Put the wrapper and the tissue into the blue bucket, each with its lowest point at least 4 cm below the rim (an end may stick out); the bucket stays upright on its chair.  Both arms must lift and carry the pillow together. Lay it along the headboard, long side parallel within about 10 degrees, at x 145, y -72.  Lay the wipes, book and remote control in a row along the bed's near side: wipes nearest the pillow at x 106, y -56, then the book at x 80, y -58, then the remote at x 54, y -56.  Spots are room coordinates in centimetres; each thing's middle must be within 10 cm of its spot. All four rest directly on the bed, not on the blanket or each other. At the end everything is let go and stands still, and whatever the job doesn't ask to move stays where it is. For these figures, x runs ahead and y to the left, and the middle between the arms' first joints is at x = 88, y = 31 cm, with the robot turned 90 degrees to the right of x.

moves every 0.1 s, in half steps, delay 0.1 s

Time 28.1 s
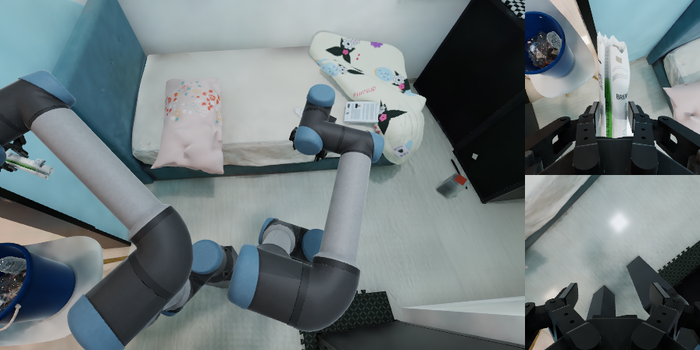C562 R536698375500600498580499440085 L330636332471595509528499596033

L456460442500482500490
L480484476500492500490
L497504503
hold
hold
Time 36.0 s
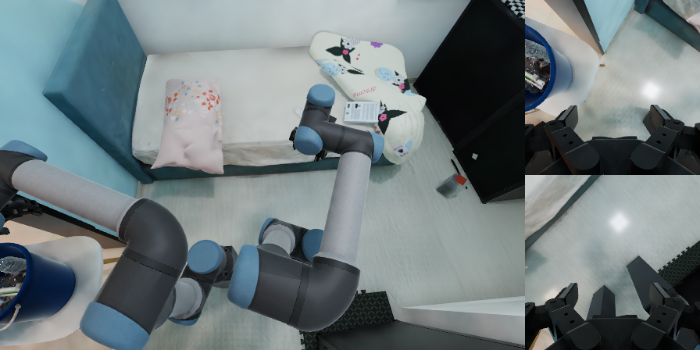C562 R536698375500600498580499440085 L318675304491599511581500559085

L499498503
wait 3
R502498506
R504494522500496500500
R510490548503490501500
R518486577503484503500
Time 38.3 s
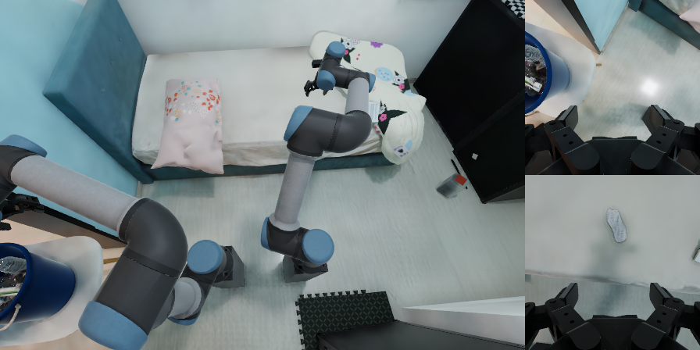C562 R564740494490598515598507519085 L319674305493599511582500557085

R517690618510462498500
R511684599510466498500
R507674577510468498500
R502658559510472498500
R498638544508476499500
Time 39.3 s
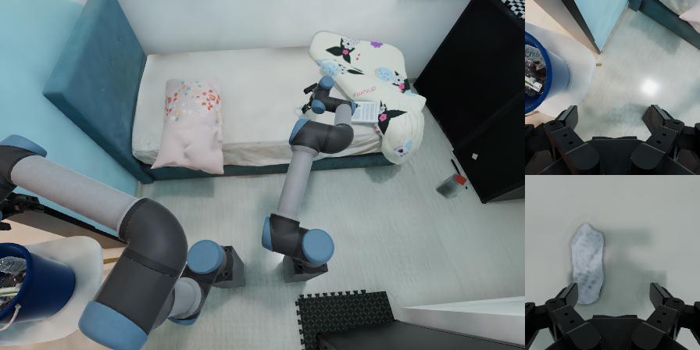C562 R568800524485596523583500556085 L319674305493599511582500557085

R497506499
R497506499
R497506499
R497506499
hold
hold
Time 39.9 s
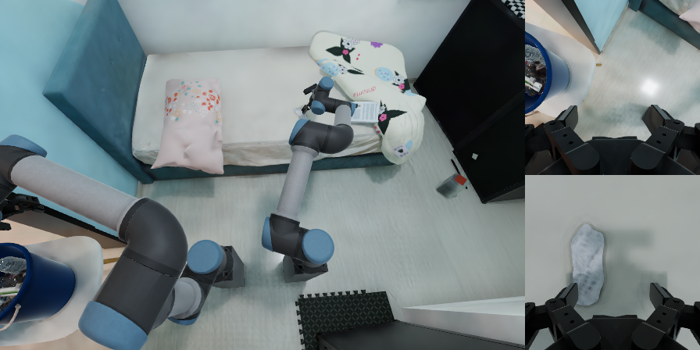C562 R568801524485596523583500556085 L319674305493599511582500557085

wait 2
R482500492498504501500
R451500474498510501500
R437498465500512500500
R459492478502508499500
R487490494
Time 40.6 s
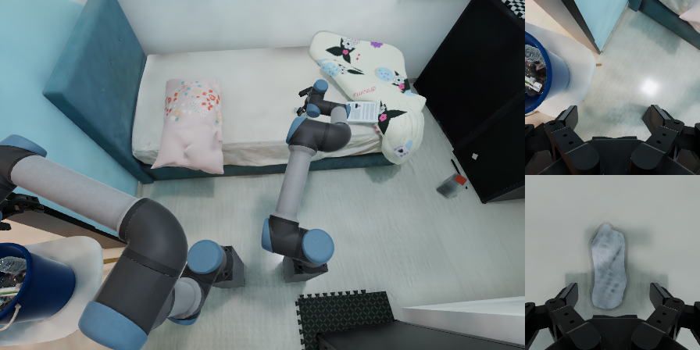C562 R559802519485596523585501552085 L319674305493599511582500557085

R503488503
R503490501
R503490503
R503490503
R503492501
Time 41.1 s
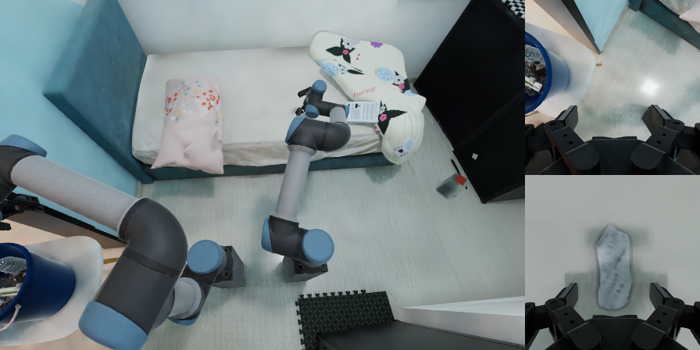C562 R559802519485596523585501552085 L319674305493599511582500557085

R503494501
R503496501
hold
hold
hold
R502502499500498500477
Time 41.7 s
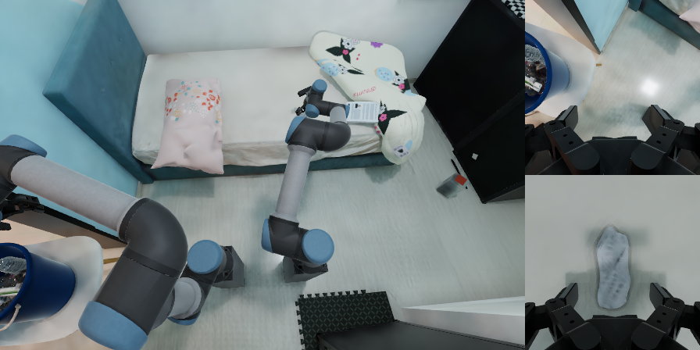C562 R559801520486596524586500552085 L319674305493599511582500557085

R502504499500498500477
R502506499500496500478
R502508499500496500492
R502510499
R502512499
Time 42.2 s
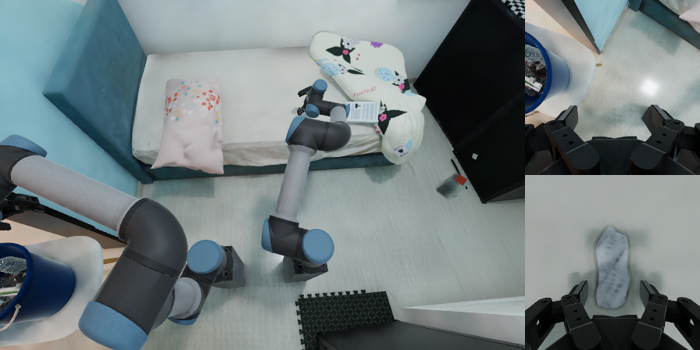C562 R560801520485596524584500554062 L319674305493599511582500557085

R501514497498496501500
R501516497
R501518497
R501518497500496500500
R501518497
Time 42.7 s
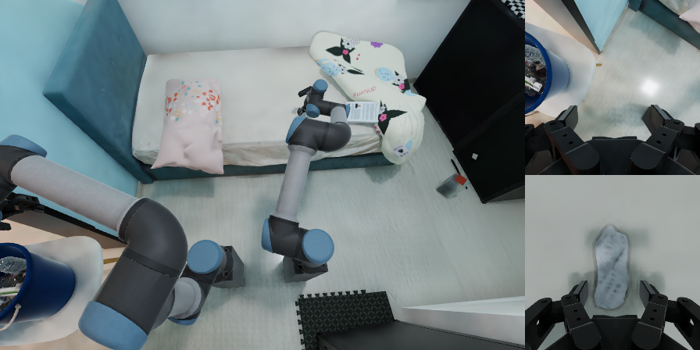C562 R560802520485596523583500555062 L319674305493599511582500557085

R501518497
R501516497498498501500
R500516496
R499516496
R499518496
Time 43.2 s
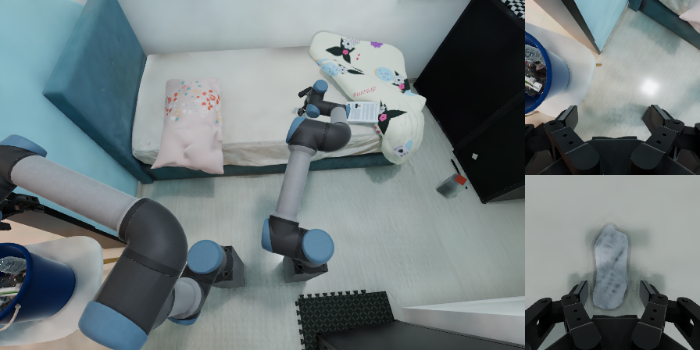C562 R560802520485596523582499557062 L319674305493599511582500557085

R499520496
R499520496
R499518498
R499518498
R499518498
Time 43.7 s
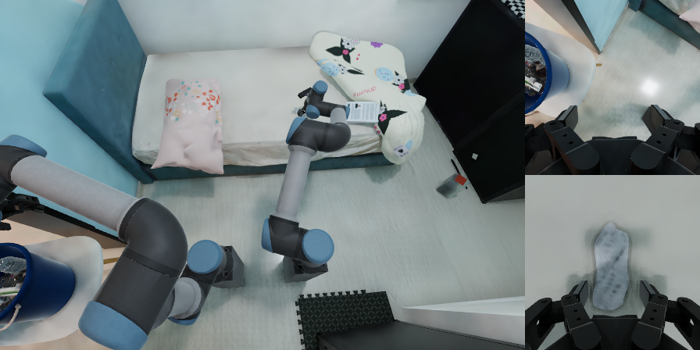C562 R560804520485596523582499557062 L319674305493599511582500557085

R499518496
R499518496
R499518498
R499520496
R499518496
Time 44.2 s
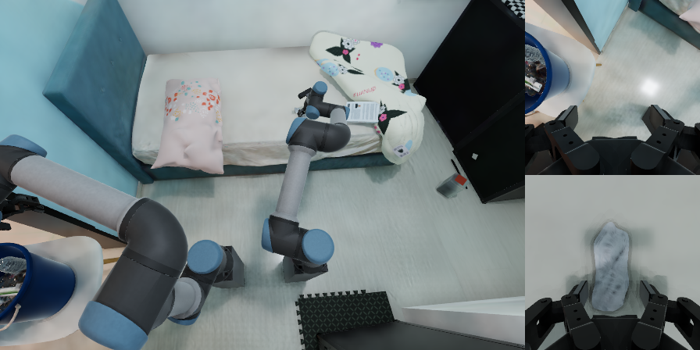C562 R560805520485596523582499557062 L319674305493599511582500557085

R499518496
R499520496
R499520496
R499518496
R499518496
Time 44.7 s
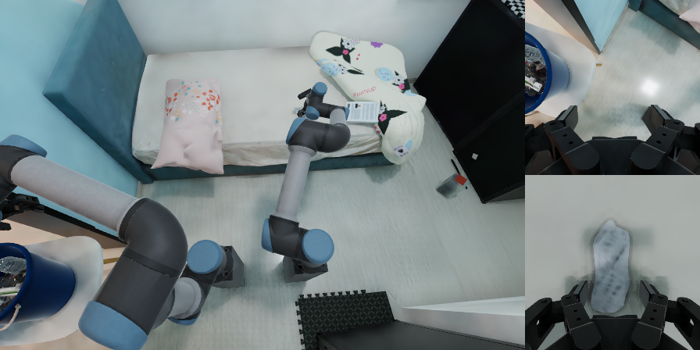C562 R560806520485596523582499557062 L319674305493599511582500557085

R499518496
R499514498
R500512500
R500514500
R499512498
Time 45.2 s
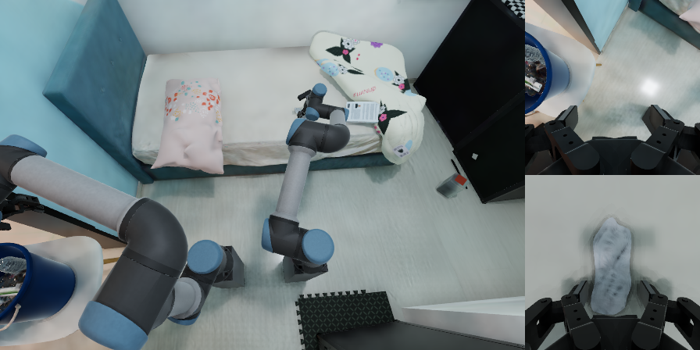C562 R560808520485596523582500557062 L319674305493599511582500557085

R499512498
R500500500
hold
hold
hold
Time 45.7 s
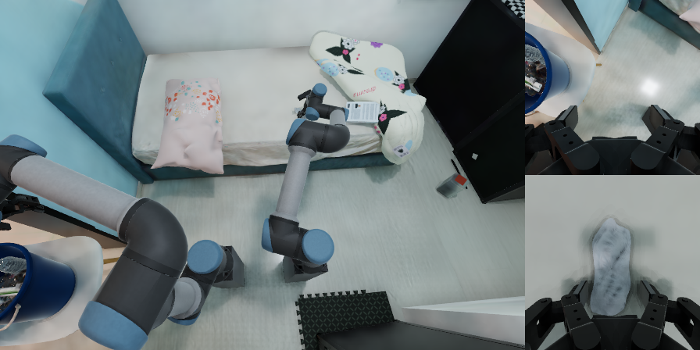C562 R560808520485596523582500557062 L319674305493599511582500557085

R500498500
R500492500
R500492500
R500492500
R500496500
R500496500
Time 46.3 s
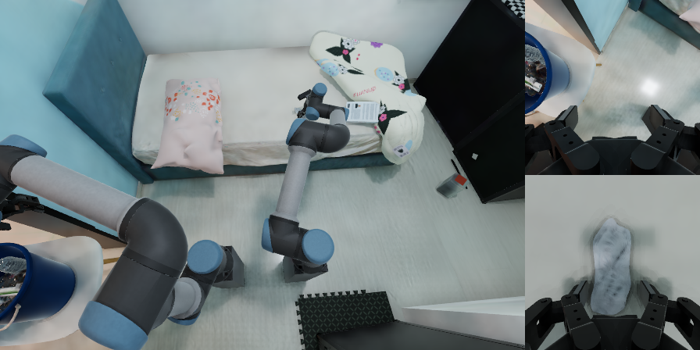C562 R560808520485596522582500557062 L319674305493599511582500557085

R501494502502500499460
R501494502502500499460
R500496500502500499460
R500498500500500500460
R499496496500500500460
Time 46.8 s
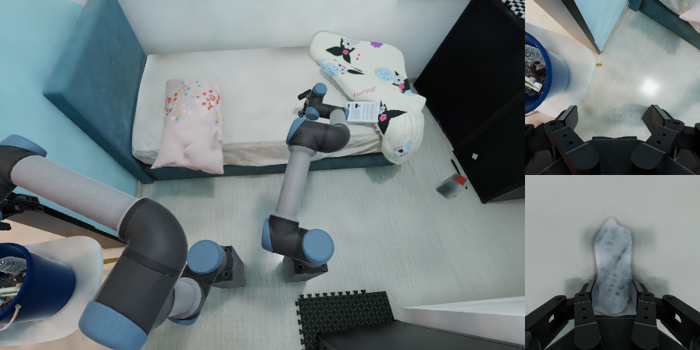C562 R560807520485596523582500557041 L319674305493599511582500557085

R500498500500500500460
R499498496500500500460
hold
hold
hold
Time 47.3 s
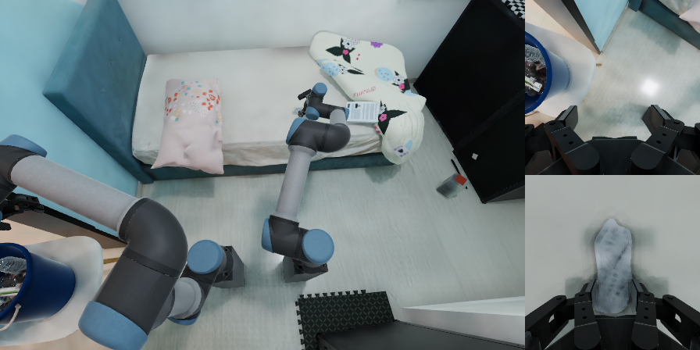C562 R560807519485596523582500557039 L319674305493599511582500557085

R501500502500500500464
R500502500500500500473
R499506498500500500480
R500508496500500500495
R502504499
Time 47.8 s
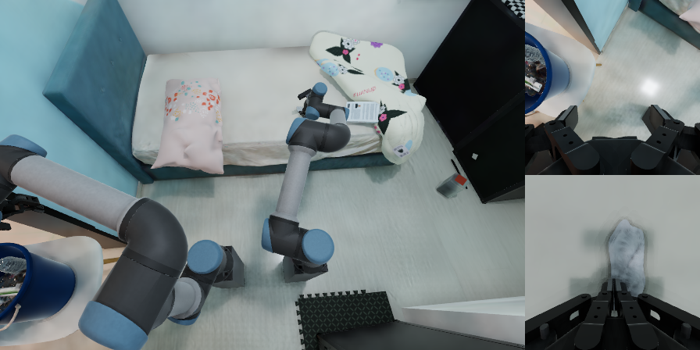C562 R560806520485596523582499557001 L319674305493599511582500557085

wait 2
R499504498
R499504498
R499504498
R499504498
R499458498
R499412498
R500418500
R501458502
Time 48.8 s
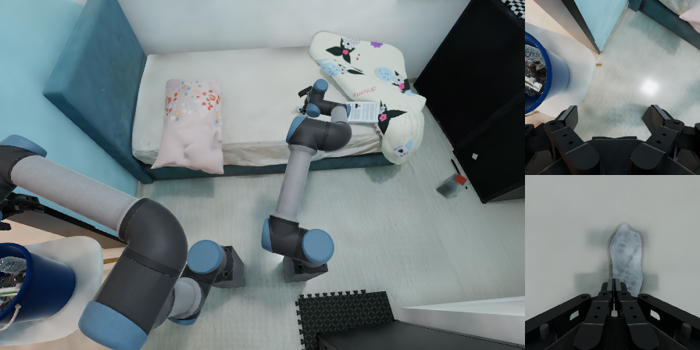C562 R560798519484596523582500557001 L319674305493599511582500557085

R501490502
R501492502
R501490504
R502488506
R501490504
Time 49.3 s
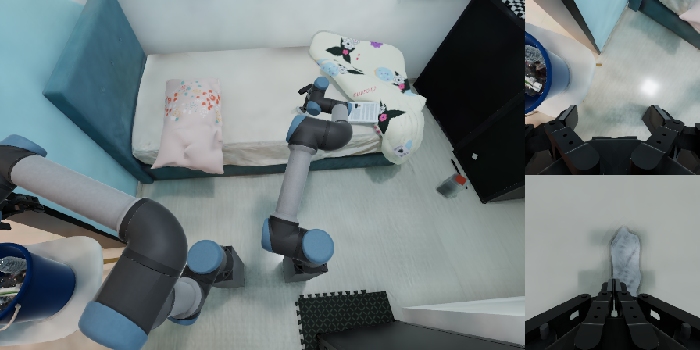C562 R560796519484596523582500557001 L319674305493599511582500557085

R501492502
R501494502
hold
hold
hold
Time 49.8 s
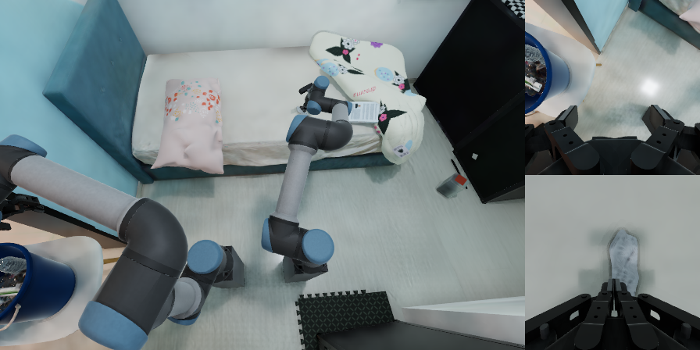C562 R560795519485596523582499557001 L319674305493599511582500557085

hold
R503506507500500500540
R508512514500502500540
R509516518500502500540
R508520514498502501540
R506522510498502501540
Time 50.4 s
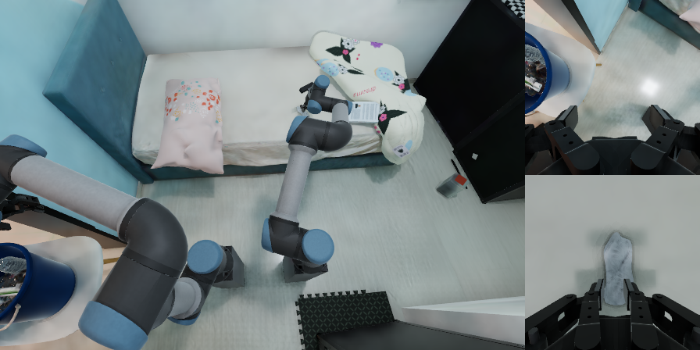C562 R561796522485596524583499556031 L319674305493599511582500557085

R506522510498502501528
R504520505498502501517
R503522501498500501505
R500524496
R499526498
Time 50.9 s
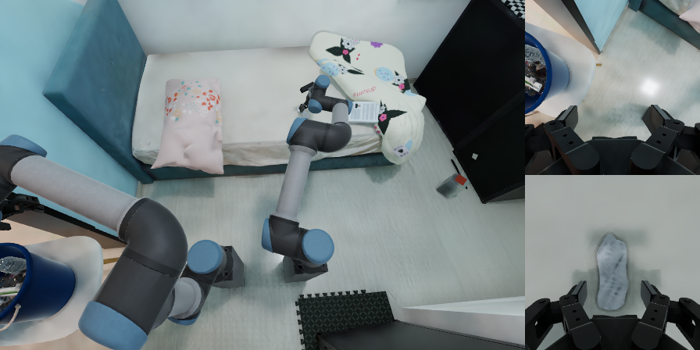C562 R563798524485596524583499556065 L319674305493599511582500557085

R497524499
R499524498
R499524496
R497522497
R497522497
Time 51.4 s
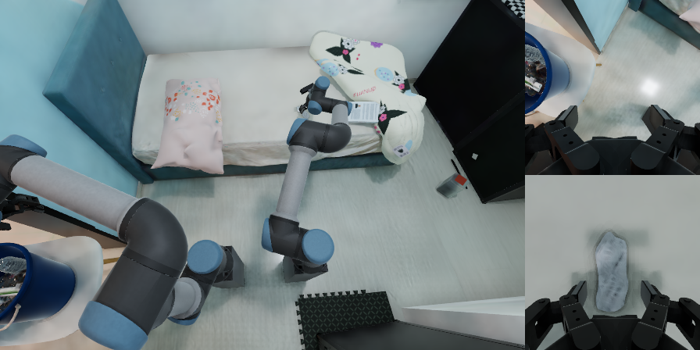C562 R563800524485596524583499556065 L319674305493599511582500557085

R497520497
R497518497
R497516497
R497518497
R497520497
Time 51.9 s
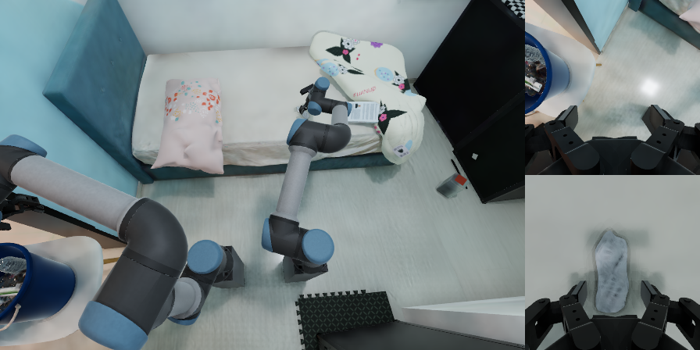C562 R563801524485596524583499556065 L319674305493599511582500557085

R497516499
R497514499
R497512499
R497512499
R497514499
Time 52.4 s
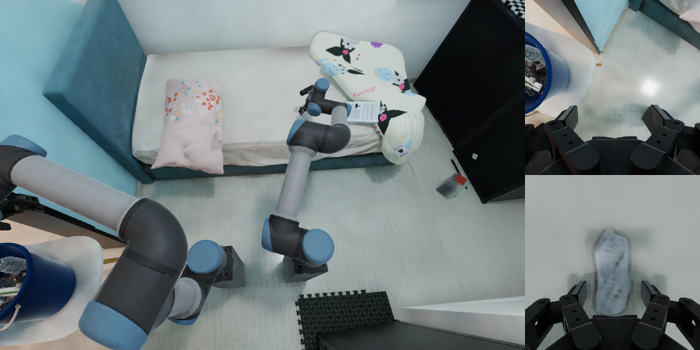C562 R563803524485596524583499556065 L319674305493599511582500557085

R497516499
R497514499
R497510499
R497508499
R497508499
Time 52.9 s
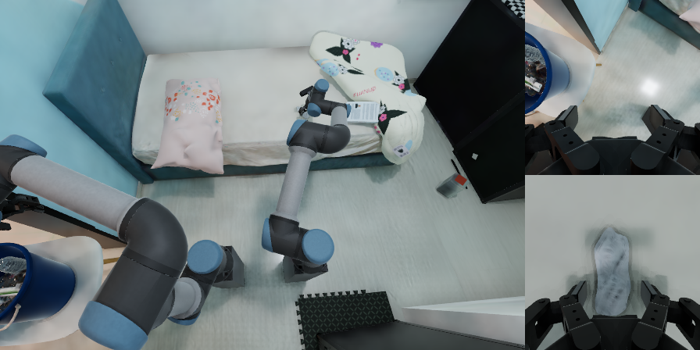C562 R563805524485596523583500556065 L319674305493599511582500557085

R497506499
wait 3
R498504501
R498504501
R498506501
R499506498
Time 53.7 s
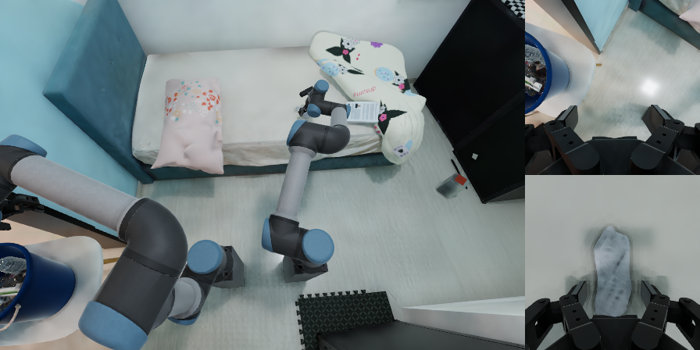C562 R563806524485596523583500556065 L319674305493599511582500557085

R500506500
R500506500
R500506500
R499506498
R500506500
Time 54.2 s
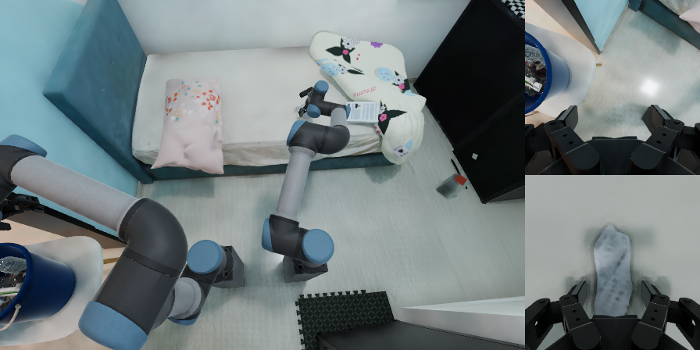C562 R563807524485596523583500556065 L319674305493599511582500557085

R499506498
R499506498
R499504498
R500504500
hold
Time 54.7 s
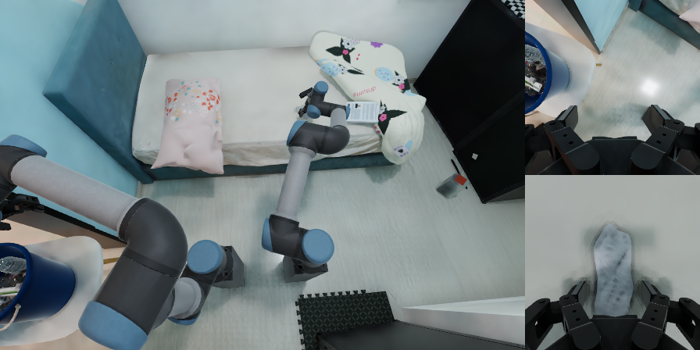C562 R563808524485596523583500556065 L319674305493599511582500557085

R500504500
R500502500
R500504500
R501504502
R500506500
R500504500
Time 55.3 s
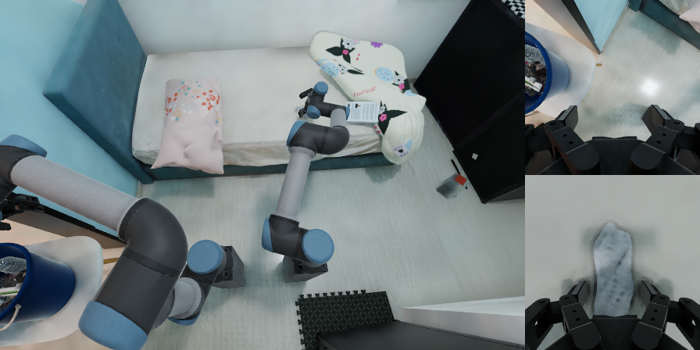C562 R563809524485596523583500556065 L319674305493599511582500557085

R500500500
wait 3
R499498498
R500494500
R500494500
R500494500
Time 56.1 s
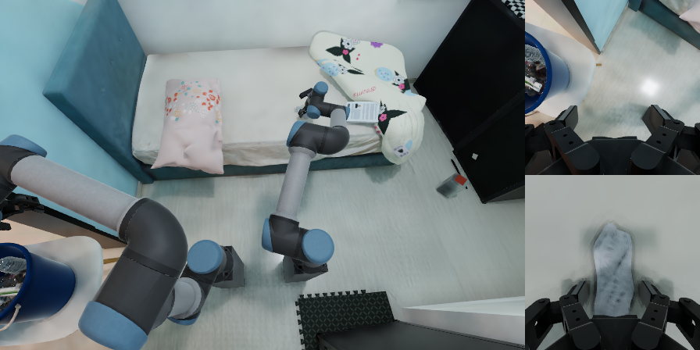C562 R562809524485596523583500556065 L319674305493599511582500557085

R500496500
R500494500
R501494502502500499460
R501494502502500499460
R501494502500500500460
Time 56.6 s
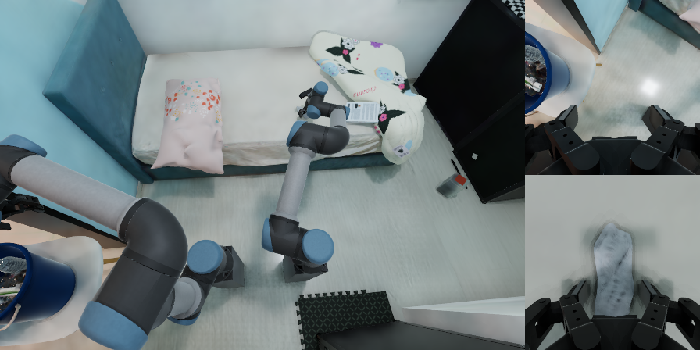C562 R562808524485596523583500556057 L319674305493599511582500557085

R499496498498500501460
R500500500500500500500
R500500500
hold
R499498496498500501514
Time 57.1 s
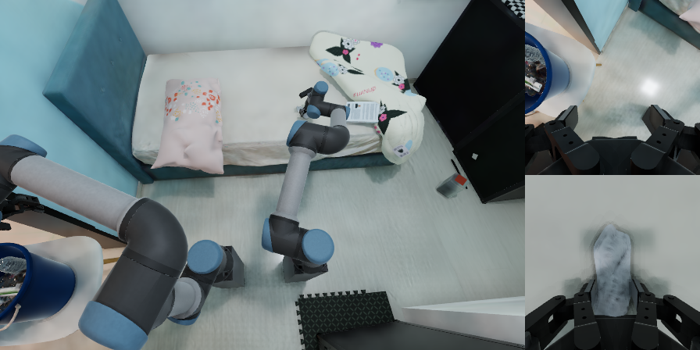C562 R562807524485596524583499556042 L319674305493599511582500557085

R500498500
hold
R500502500500500500496
R500504500500500500486
R500502500500500500487
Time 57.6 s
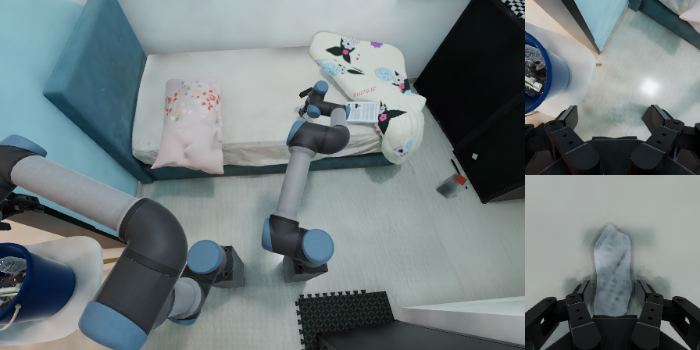C562 R562807524485596523583499556049 L319674305493599511582500557085

hold
hold
hold
R500456500500500500460
R500410500500500500460
R500418500500500500460
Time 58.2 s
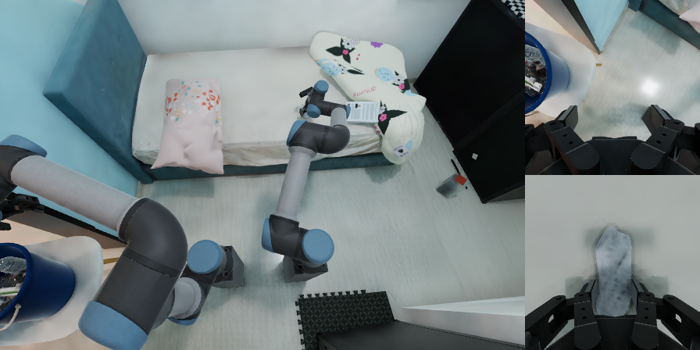C562 R562804524485596523583500556034 L319674305493599511582500557085

R501458502502500499473
R501492502502500499487
R500492500
R501490502
R501490502
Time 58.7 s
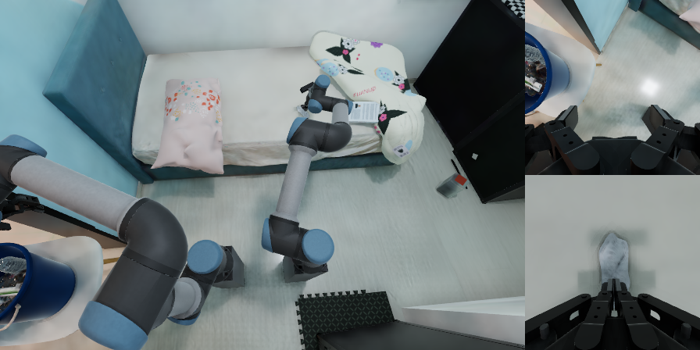C562 R562797524485596523583500556001 L319674305493599511582500557085

R501492504
R501494502
R501496502
hold
hold
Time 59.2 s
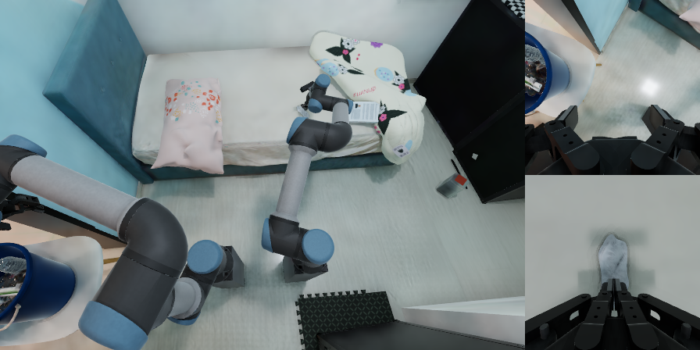C562 R562796524485596524583499556001 L319674305493599511582500557085

hold
R499506503490500497527
R498512505482498492527
R497518508476498488540
R498522505477498490540
R496520501484500493533
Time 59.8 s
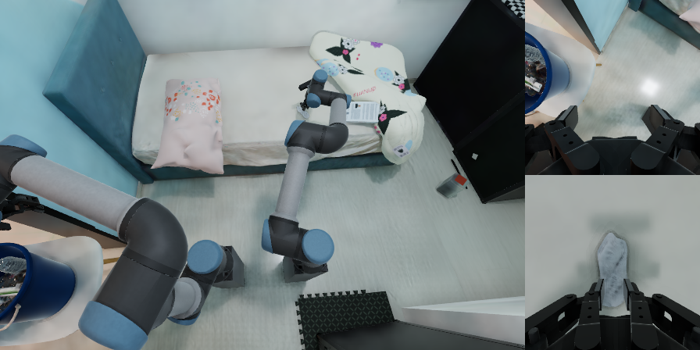C562 R562797525490599512582501557036 L319674305493599511582500557085

R497522499492500497521
R497524497497500499510
R499524498
R499524496
R498524494
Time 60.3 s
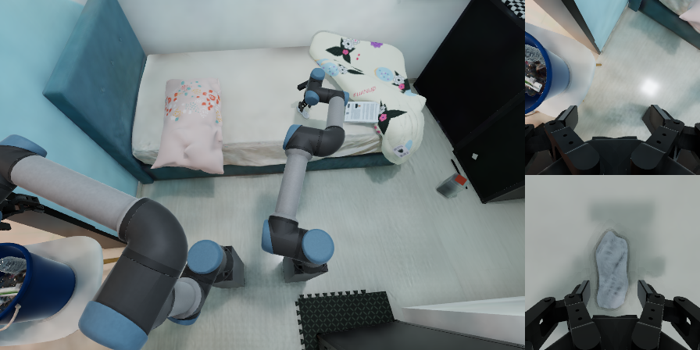C562 R562799526492599509583501556057 L319674305493599511582500557085

R498524494
R498524494
R499524496
R499522496
R499520496
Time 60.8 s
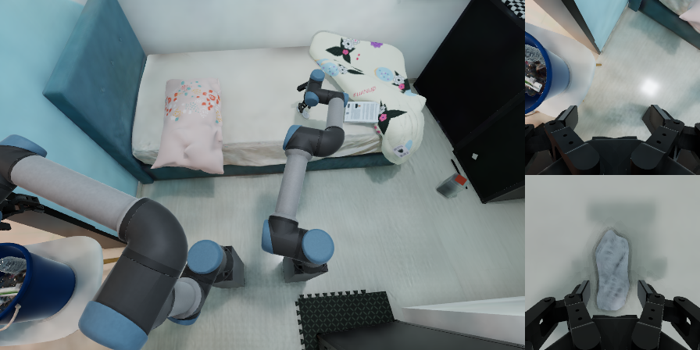C562 R562801525492599509583501556057 L319674305493599511582500557085

R499518496
R499520496
R499522496
R499520496
R499520496
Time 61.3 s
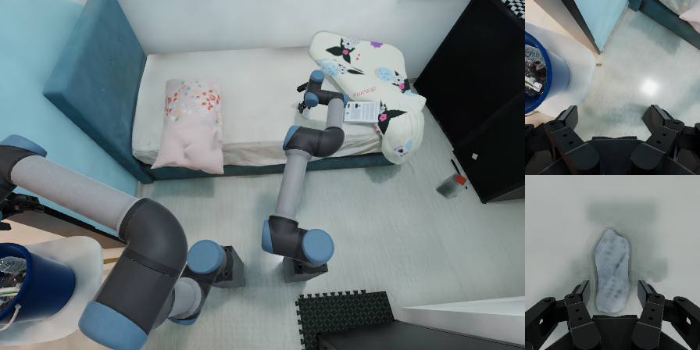C562 R562802525492599509583502556057 L319674305493599511582500557085

R499518496
R499520496
R499520496
R499522496
R499520496
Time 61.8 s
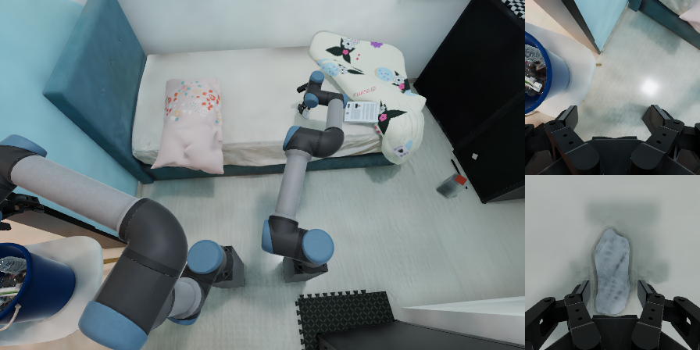C562 R562803525492599509583501556057 L319674305493599511582500557085

R499518496
R499514496
R499514496
R499514496
R499514496
R499510496
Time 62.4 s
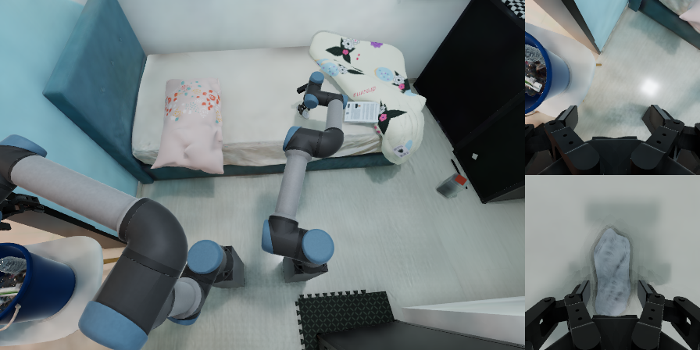C562 R562805525492599509583502556057 L319674305493599511582500557085

R499506498
hold
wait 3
R500502500
R500504500
R500506500
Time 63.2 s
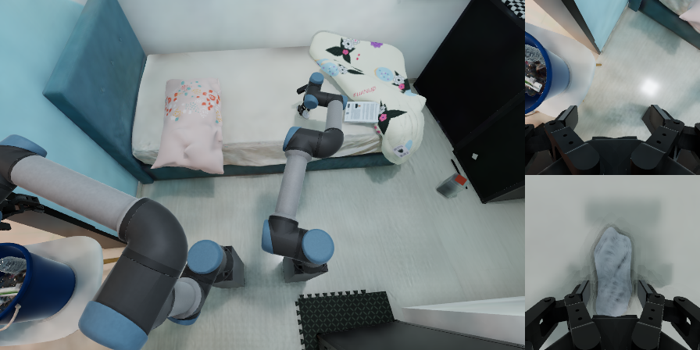C562 R562806525492599508582502557057 L319674305493599511582500557085

R500506500
hold
R501502502
R501502502
R501504502
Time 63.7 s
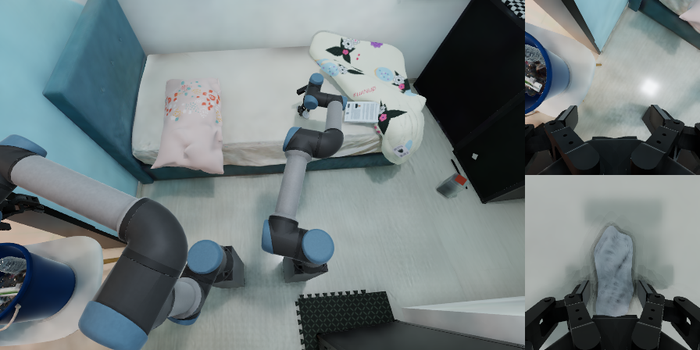C562 R562807525492599508582502557057 L319674305493599511582500557085

hold
R500504500
hold
R501502502
hold
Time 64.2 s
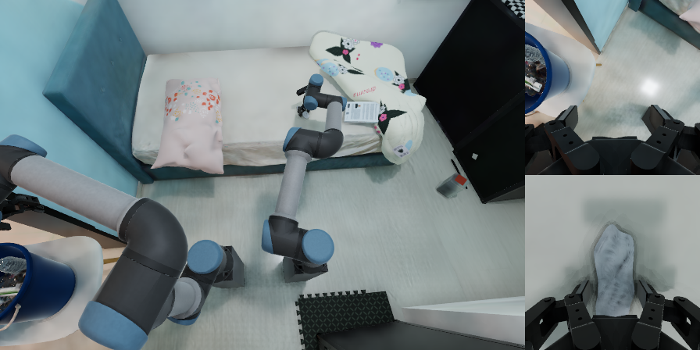C562 R562808525492599508582502557057 L319674305493599511582500557085

R501500502
hold
R501502502
hold
R501500502
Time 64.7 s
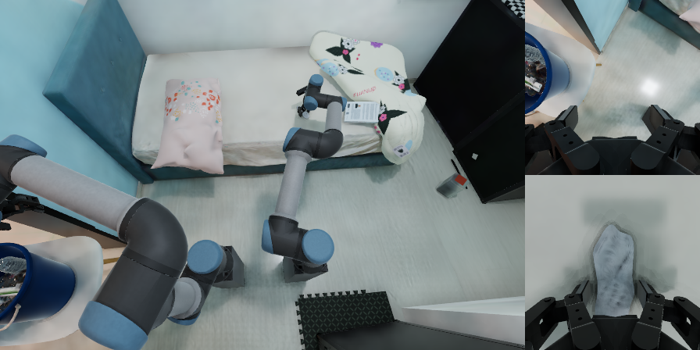C562 R562809525492599508582502557057 L319674305493599511582500557085

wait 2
R500498500
R502496499
R502494499
R502492499
R503492501
R503492501
R503492501
